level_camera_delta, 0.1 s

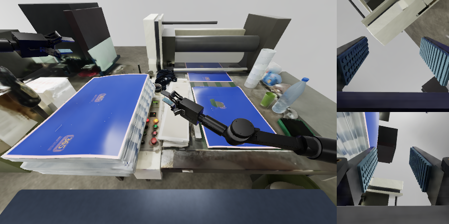R -20 348 464, -73 -2 68, -11 -98 -14, 42. L -542 180 709, 41 23 88, -64 76 10, 66. Base. Camera 647, 0 70 71, 100 1 0

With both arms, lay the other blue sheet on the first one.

R500500500500500500502 L500500500500500500502 B501509499
